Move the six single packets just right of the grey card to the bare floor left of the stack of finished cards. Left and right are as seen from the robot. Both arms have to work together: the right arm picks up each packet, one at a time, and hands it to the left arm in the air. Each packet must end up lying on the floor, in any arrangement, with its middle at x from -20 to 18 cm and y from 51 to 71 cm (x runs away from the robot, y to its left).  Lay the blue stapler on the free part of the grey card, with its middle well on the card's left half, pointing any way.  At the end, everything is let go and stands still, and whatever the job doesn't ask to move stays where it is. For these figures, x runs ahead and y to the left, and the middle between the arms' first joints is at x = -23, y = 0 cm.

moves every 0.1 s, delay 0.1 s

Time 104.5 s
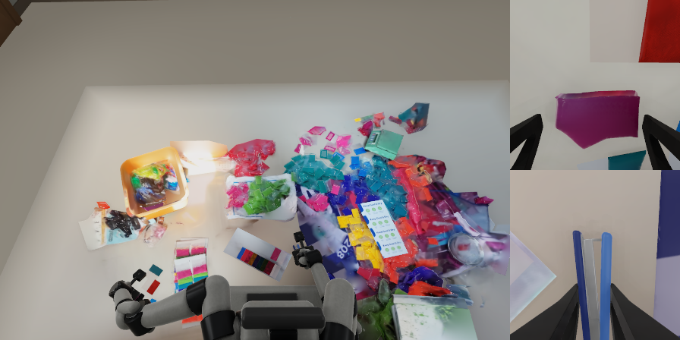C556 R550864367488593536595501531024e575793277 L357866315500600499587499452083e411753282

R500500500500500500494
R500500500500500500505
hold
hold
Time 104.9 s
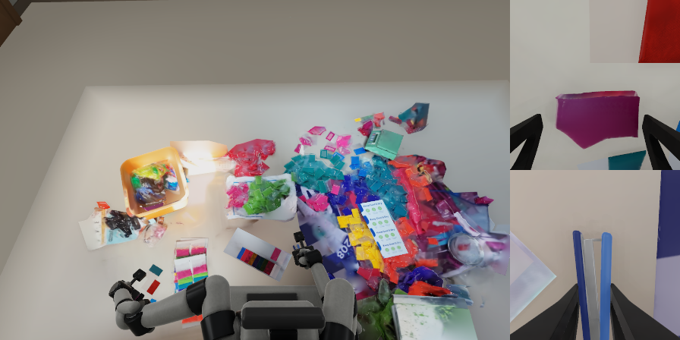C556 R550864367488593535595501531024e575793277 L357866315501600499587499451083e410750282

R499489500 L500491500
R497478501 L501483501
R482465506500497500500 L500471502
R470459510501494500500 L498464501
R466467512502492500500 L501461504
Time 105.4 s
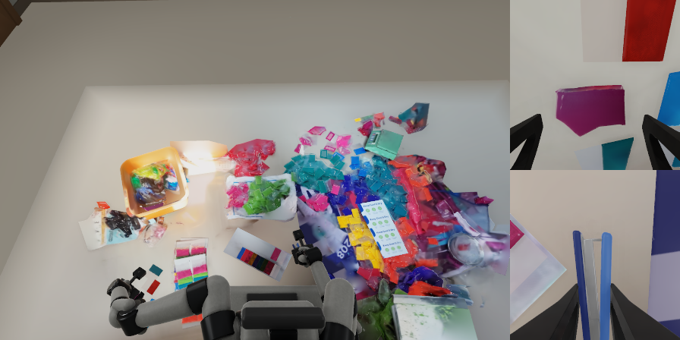C556 R545855367488593534594500535024e575793278 L360857316503600499587497451083e408741281

R472479512502493501500 L502460508
R480489507500493500500 L505463509
R479492506499493500500 L508465509
R477492507500493500500 L511467509
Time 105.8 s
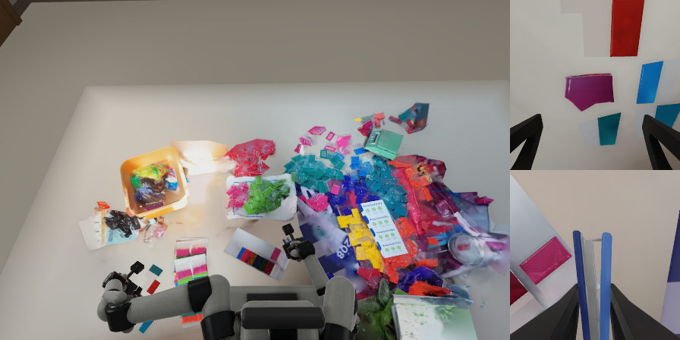C556 R535849371484593534590500544024e574792285 L362843319502600499587498450083e406726282

R476492508501493500500 L512468511
R475493507500492500500 L513469512
R476494508500492500500 L515470513
R477493509500493500500 L517472514
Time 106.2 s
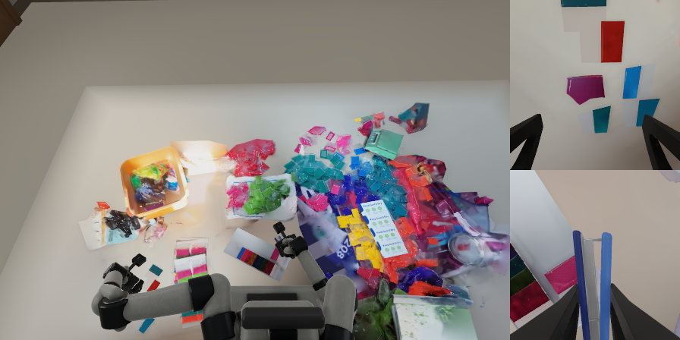C556 R526847373480593531585500553024e573790291 L368831324501600499587498450083e407714282

R472493510501491501500 L518473514
R466494510501489501500 L520474515
R478495507501493500500 L513485509
R478494510501494500500 L510489507
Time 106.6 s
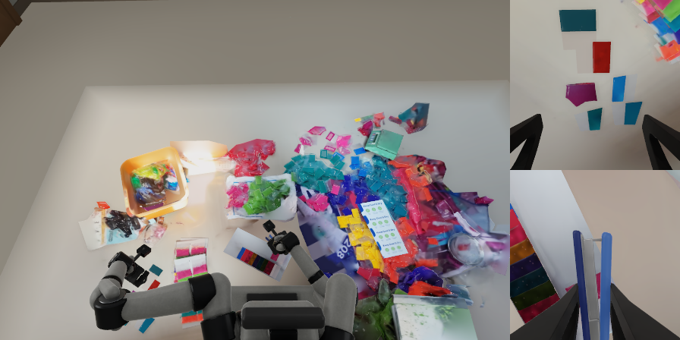C556 R516846375477593528578501562024e571787299 L374821331501600500586499450083e408707281

R471496510500491500500 L510490505
R460495512501488502500 L510493505
R461494514502489502500 L504496502
R465498514502490500500
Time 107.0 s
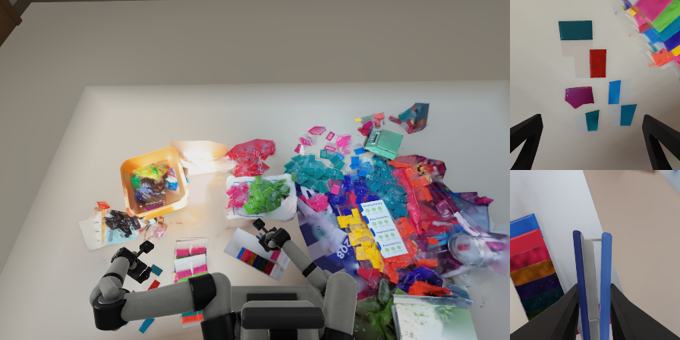C556 R505847378473593525570501571024e566783307 L376818332501600500587499450083e408705281

R463500512501489500500 L502501499
R462502511501488501500 L502501499
R464504512501489501500 L502501499
R469512510501489501500 L502501499
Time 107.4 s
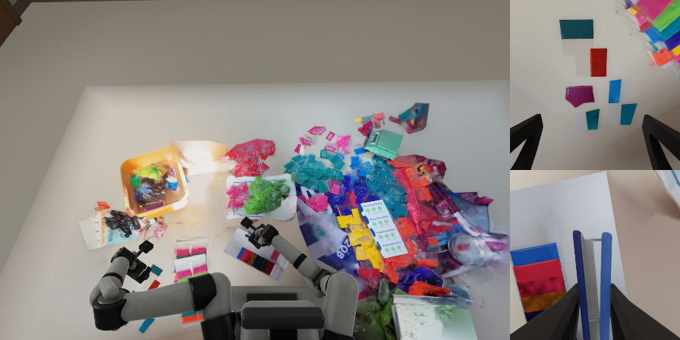C556 R492850382471593520559501581024e559778315 L377818332501600500587499451083e409705281

R470517507501488501500
R479518504501490500500
R485515502501491500500
R491514501501494501500
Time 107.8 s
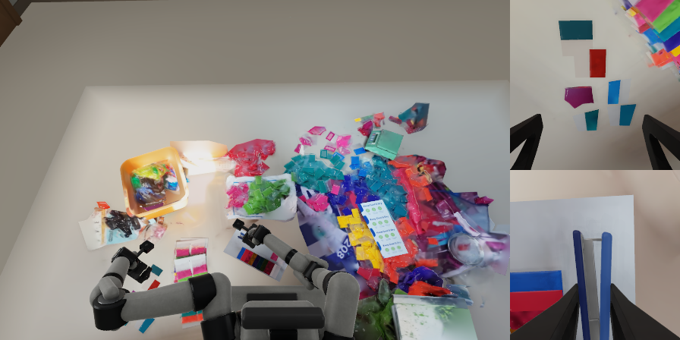C556 R485859383468593517548501588024e551774320 L377818332501600500587499451083e409705281

R494515501
R496512500
R495508500
R494503499
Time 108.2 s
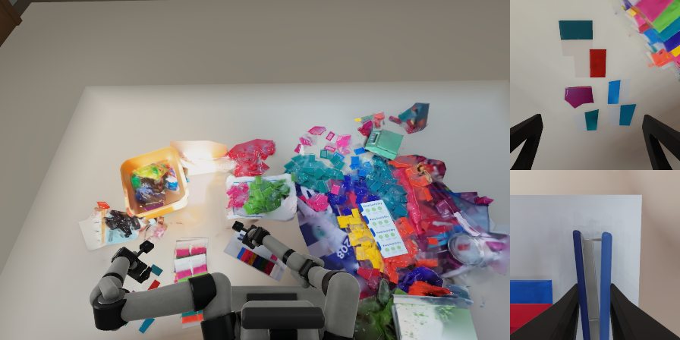C556 R484864384467593517546500589024e548773321 L377818332501600500587499451083e409705281

R495500499
R497500499500500500528
R497500499500500500528
R497500499500500501518
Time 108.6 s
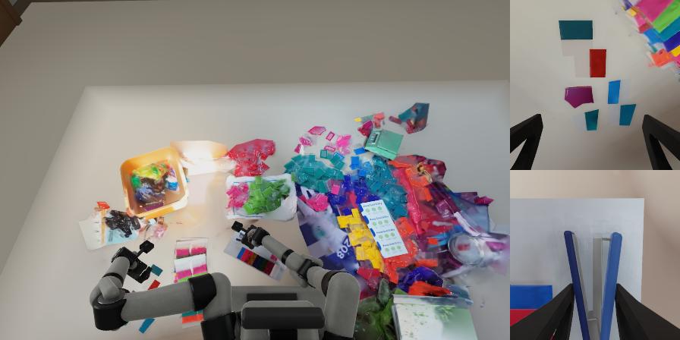C556 R484864384467593517546500589050e547773321 L377818332501600500587499451083e409705281

hold
hold
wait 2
R502489499
R504479498
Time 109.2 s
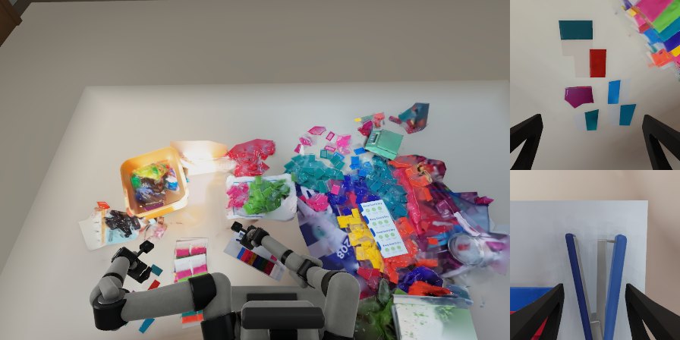C556 R483863384466592518546500589051e549774321 L377818332501600500587499451083e409705281

R509471495
R515472496
R516476496
R512485497
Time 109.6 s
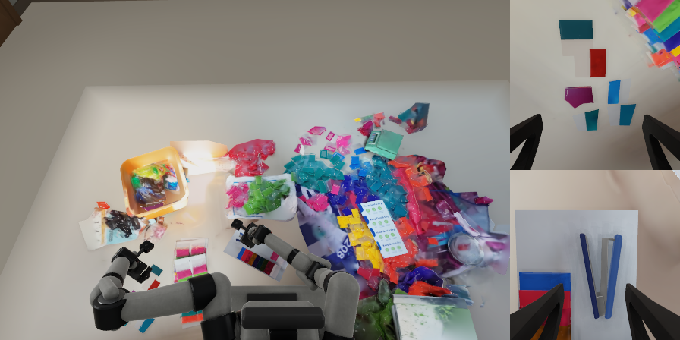C556 R485850382465592517545501589051e557774320 L377818332501600500587499451083e409705281

R510489496
R510490495
R509490496
R508492498
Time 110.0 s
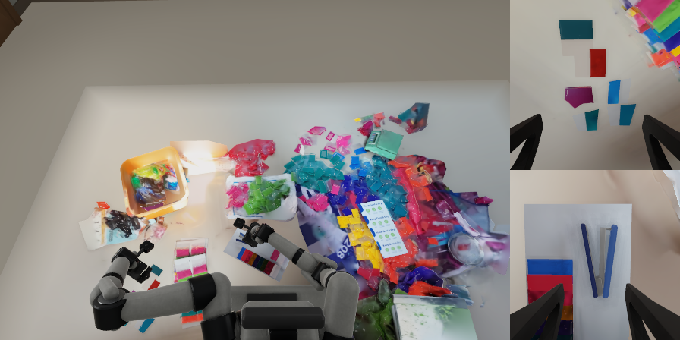C556 R488846381465592517545501589051e561774319 L377818332501600500587499451083e409705281

R507493497
R506494497
R506494497
R506495497
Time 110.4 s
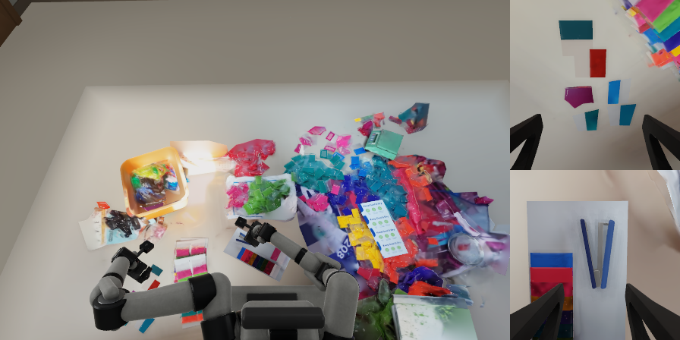C556 R489843381465592517546501589051e563774319 L377818332501600500587499451083e409705281

R505495498
R504498498
R503500498
R502500498
